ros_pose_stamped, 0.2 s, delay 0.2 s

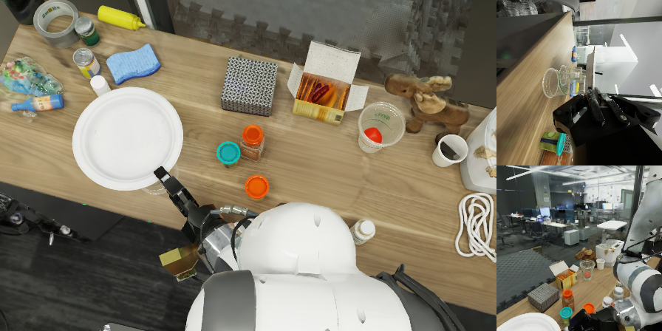R 481 297 130, 56 82 -14, 8 11 99, 5. Camera 259 62 1082, 28 8 -96, 26 -97 0
pose: {position: {x: 0.4810, y: 0.2973, z: 0.1296}, orientation: {x: 0.225, y: 0.720, z: 0.627, w: 0.194}}
gripper: {position: 0.0051}

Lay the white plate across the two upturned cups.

pose: {position: {x: 0.4818, y: 0.2969, z: 0.1295}, orientation: {x: 0.227, y: 0.720, z: 0.626, w: 0.195}}
gripper: {position: 0.0036}
